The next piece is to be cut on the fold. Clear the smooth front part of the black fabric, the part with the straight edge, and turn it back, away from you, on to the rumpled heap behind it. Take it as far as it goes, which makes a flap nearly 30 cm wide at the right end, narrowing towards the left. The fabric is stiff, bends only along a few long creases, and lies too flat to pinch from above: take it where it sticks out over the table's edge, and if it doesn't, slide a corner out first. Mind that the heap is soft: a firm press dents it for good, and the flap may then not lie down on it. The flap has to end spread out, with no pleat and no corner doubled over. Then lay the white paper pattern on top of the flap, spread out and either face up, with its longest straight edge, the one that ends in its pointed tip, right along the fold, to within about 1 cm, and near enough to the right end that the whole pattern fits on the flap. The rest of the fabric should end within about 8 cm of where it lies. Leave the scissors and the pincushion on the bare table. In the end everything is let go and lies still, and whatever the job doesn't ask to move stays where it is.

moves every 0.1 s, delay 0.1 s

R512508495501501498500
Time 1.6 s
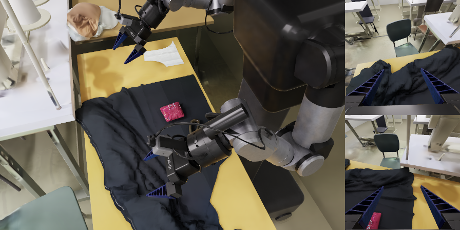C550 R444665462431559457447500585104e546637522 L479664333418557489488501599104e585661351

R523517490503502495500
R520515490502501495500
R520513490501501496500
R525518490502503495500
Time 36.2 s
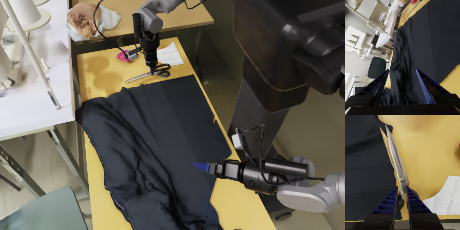C550 R471720500492600497480502598025e525619525 L520690359425543550563569535078e617613305

R480500516501507501490 L508506510496506502491
R474502518500509500490 L510508515494509503492
R467501522501511500490 L512509518493510502495
R478500515501508500490 L508506512496507501500
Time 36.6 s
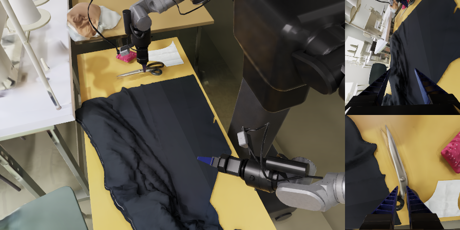C550 R461720506491600498491501600025e520622520 L524693364429545555564574522070e616614305

R480503514501507500490 L509506515496508502491e501506503
R475508518500509500490 L512509519493511503492e501508503
R475506517500509500490 L511509516494509503495
R487509511501505500490 L513510521493511503491
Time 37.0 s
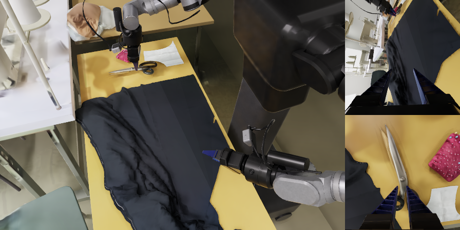C550 R451723512491600499502501600025e513624512 L528697371436547560563577507062e616616305

R496515505 L516513527491514504491
R501511504 L510507519495509503495
R500505504 L509509518495508502493
R499504504 L513515524492511503493
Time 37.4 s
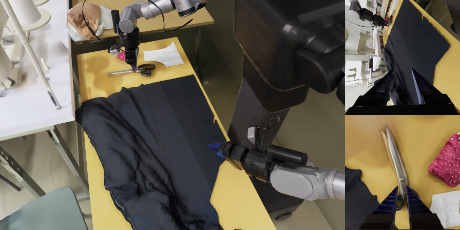C550 R449727513491600499505501600025e508626505 L533701379443551564560580489052e613619305

R500504503 L511512522495510503500
R500501504500501500518 L509515521496508503500
R500501503500500500518 L510523522494509503500
R500501503501500500516 L509519519496507501500
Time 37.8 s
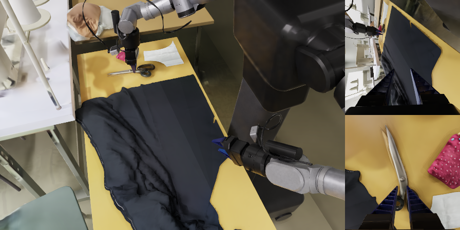C550 R449728513491600499505501600033e508627504 L538707388450554567553581474047e610624306

R501501502 L507519516496506501500
R501500503 L508524520495507502500
R503486504 L506516514497504501500
R505473504 L502505503
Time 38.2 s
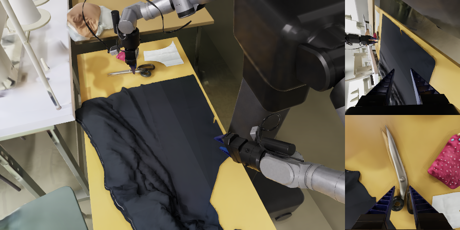C550 R449727513491600500506501600042e509626505 L541716395455557568549580465047e607631309

R515472505500497502500
R524477506499495503500
R524485506500495502500
R525493506500495503495
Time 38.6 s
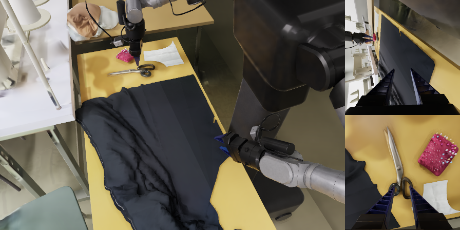C550 R455717516488599499503501600042e519620520 L542716396455558568549580465047e607631310

R531499509499493504495e535491526
R537502513500493503500e538488525
R524501507500496502500
R524500507500495503500
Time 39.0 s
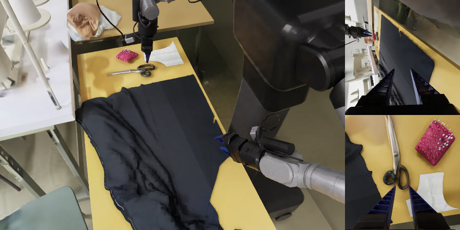C550 R466716520483599498494501600038e532615530 L541716396455558568549580464047e607631310

R529500509499494504500
R538502513500493503500
R525501508500495502500
R526501507500495502493
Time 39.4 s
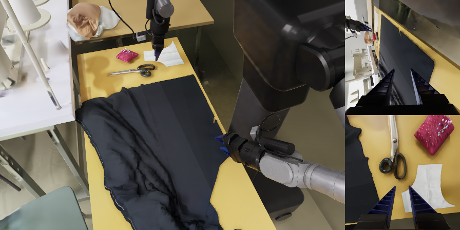C550 R477716524478598496486501599038e541607536 L542716396455558568549580464047e607631310

R528500508500494504493
R533502510500494503500
R526501508500495502500
R521500507500497501500
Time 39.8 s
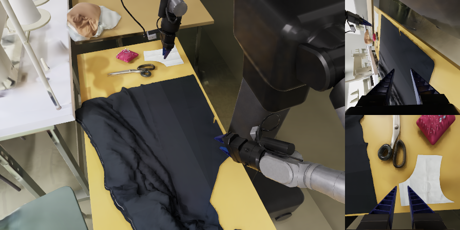C550 R488716527473596493478501598031e549600539 L542716395455558568549580464047e607631310

R517500505500497502500
R514501504e512496501
R512501503500498501500e511498501
R509500501
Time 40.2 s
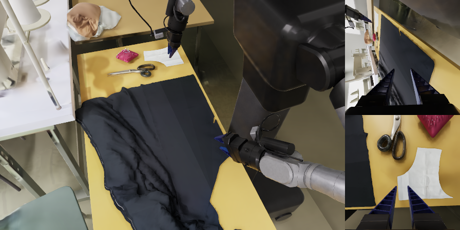C550 R494716530471595492474500597031e553596539 L541716395455558568549580464047e607631310

R508500501499499500500
R507500501499498501500
R507500503
R508500502
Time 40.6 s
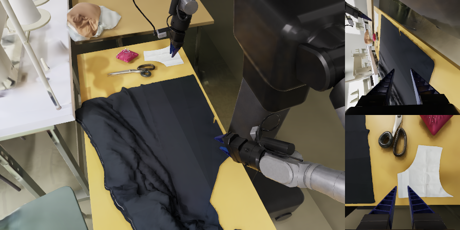C550 R497716531470595491473500596031e555595539 L541716395455558568549580464047e607631310

R505500500500499500500
R503500500
hold
hold
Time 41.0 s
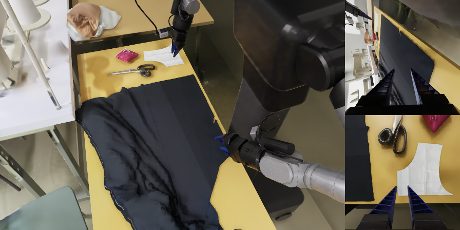C550 R498716531470595491472500596031e556595540 L541716395455558568549580464047e607631310

hold
R500508495
R500516492500499500500
R502521492
R501521493
